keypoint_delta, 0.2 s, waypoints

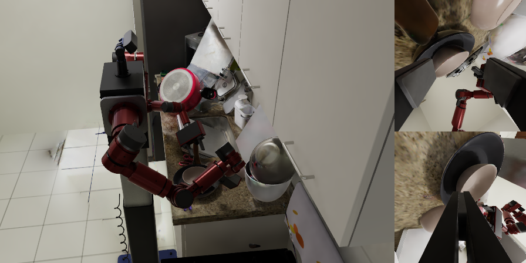R 81 1196 1340, -34 76 55, -82 -52 22, 0. L -2 1203 1576, 33 50 -80, 80 -59 -4, 61. Camera 1459, 0 56 83, 100 0 0

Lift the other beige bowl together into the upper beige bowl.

R501495504507505497505507495 L505497507494500498510504506
